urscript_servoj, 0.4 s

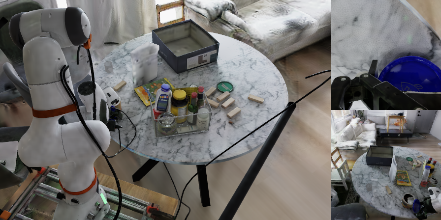R joints 36 24 -17 -164 -6 211 14, 396 129 7, 37 8 -93, -22 98 0, 85. Camera -408 -471 1058, 65 25 -71, 36 -93 -1
servoj([0.6289, 0.4268, -0.2998, -2.8543, -0.1102, 3.6872, 0.2515])
rq_move(0)

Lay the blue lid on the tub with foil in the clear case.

servoj([0.6042, 0.3846, -0.2844, -2.8625, -0.1135, 3.6400, 0.2415])
